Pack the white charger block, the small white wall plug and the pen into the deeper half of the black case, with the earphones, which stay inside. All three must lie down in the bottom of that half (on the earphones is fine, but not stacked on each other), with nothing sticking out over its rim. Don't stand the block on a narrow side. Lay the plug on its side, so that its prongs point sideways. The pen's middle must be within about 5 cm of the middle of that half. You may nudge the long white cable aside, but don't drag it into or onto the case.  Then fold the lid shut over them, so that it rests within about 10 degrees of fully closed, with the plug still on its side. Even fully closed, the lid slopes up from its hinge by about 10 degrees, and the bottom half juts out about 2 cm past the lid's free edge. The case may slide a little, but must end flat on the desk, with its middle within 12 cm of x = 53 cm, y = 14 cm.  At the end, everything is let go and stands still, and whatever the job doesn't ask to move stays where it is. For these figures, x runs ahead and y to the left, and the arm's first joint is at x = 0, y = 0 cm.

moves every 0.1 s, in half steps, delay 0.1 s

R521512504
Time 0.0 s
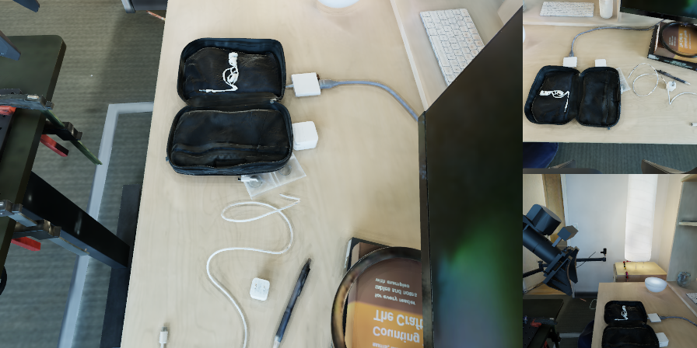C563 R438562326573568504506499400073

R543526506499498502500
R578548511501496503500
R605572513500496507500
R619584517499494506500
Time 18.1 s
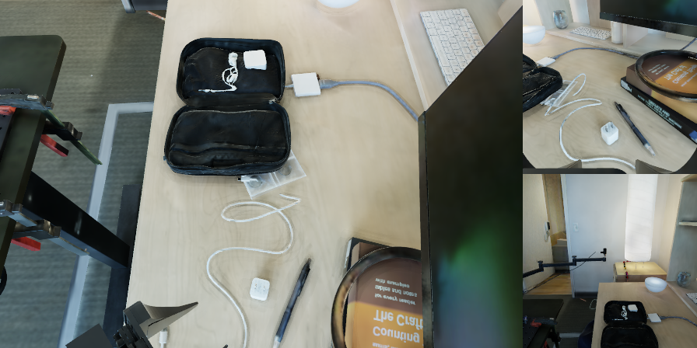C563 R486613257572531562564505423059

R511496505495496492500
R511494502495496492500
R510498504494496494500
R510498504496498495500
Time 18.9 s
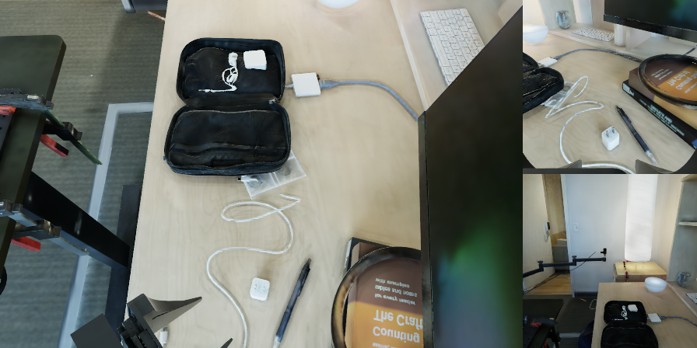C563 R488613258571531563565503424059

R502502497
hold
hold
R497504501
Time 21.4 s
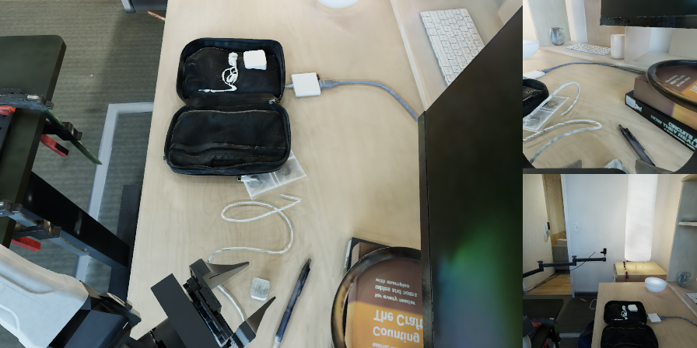C563 R501630273577515562562504422059

R518512486495506497500
R521494485493506496500
R517498487495506497500
R515500488497506498494
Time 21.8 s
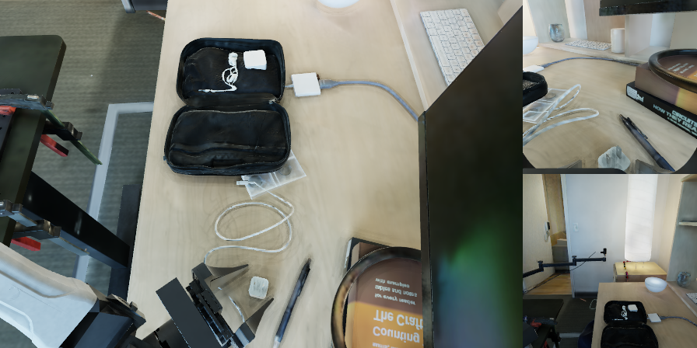C563 R501631272577515562562503422059

R515498488497506498494
R514496490497506498495
R509494494
R508492495
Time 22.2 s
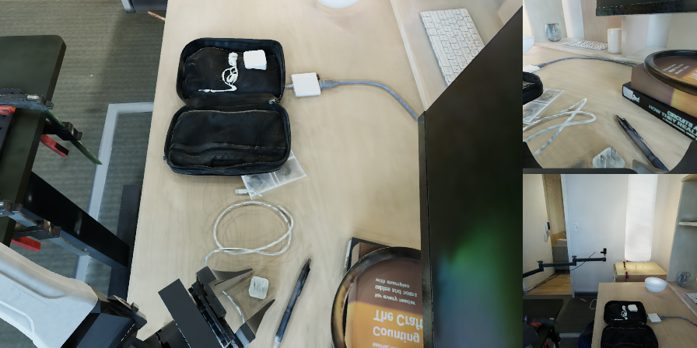C563 R502631271579515560560502420053

R507492497
R504492498498502499460
R504492498498502499460
R504492498498502499461
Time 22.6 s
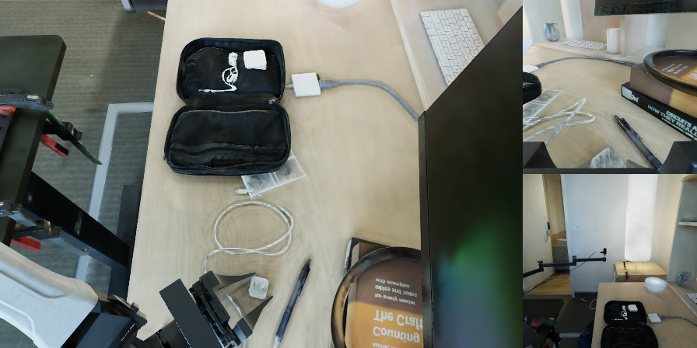C563 R503631271579515560560502420033

R504492498498500499467
R504492498498500499467
R504492498498500499467
R504472498
R504452498
R502418497497504501490
R500384496496506502490
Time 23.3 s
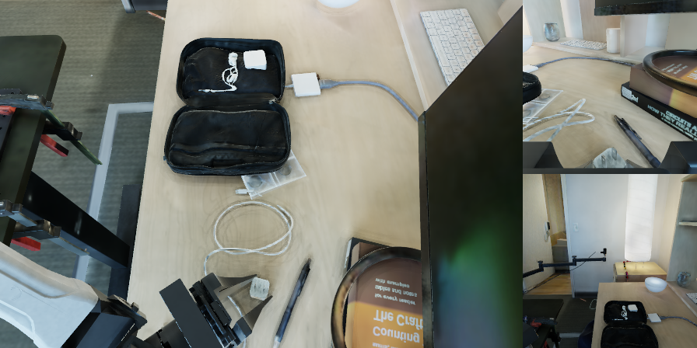C563 R503631271579515559560502420033

R497354493495514504490
R496334488492520505490
R492352486490524508490
R487382487493528512490
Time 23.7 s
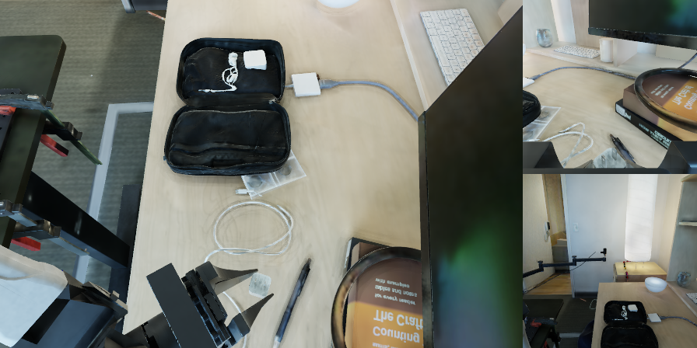C563 R503611269583518552553499415033

R481426493497526517490
R476462497502522520490
R478486501506514518490
R477494502505510515490
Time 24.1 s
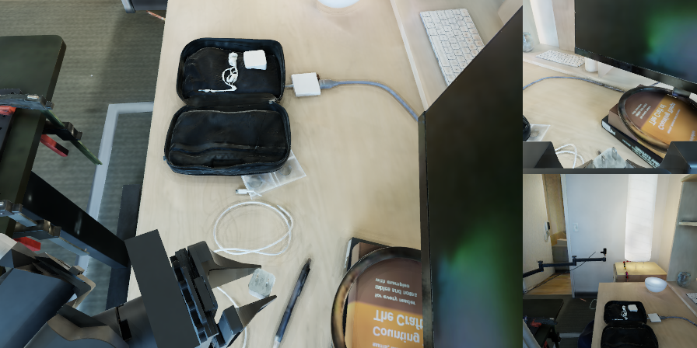C563 R503602267588523542544497410033

R481490504505506510490
R482482506505502508490
R487472506
R487470506
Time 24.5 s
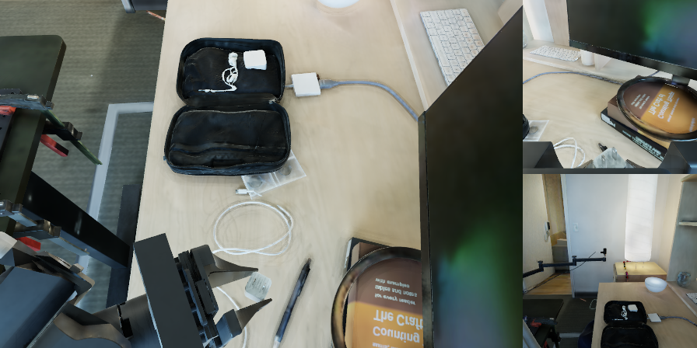C563 R502605267588526541542500409033

R490470505
R493476503
R494488501
R496506502
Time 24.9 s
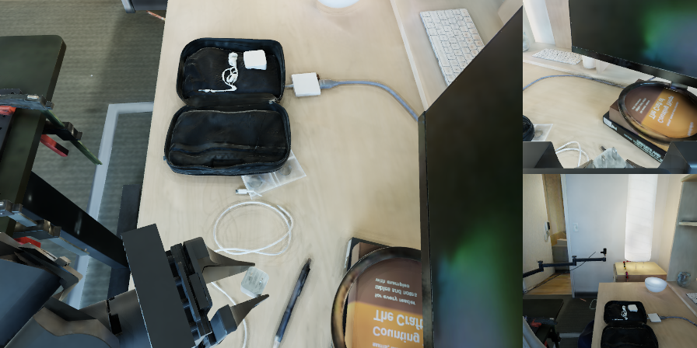C563 R501599268588525540542499409033

R494516501
R497516501
R498510499
R501508498
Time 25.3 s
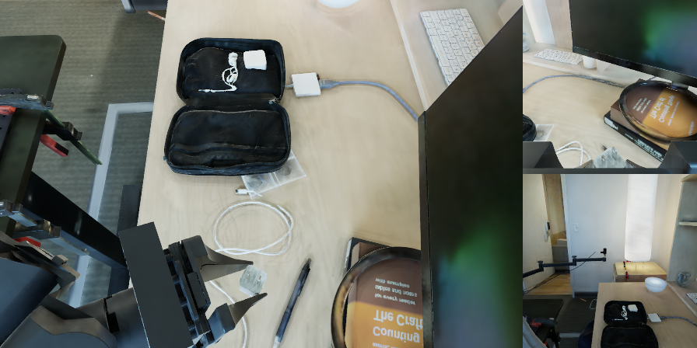C563 R501600268588526541542501409033

R501508498
R501508498
R501508498
R501508498
R501506498
R495504520499502506490
R492500540496502510490
R480494582493506522490
R475470616488508528490
R474442640480508528490
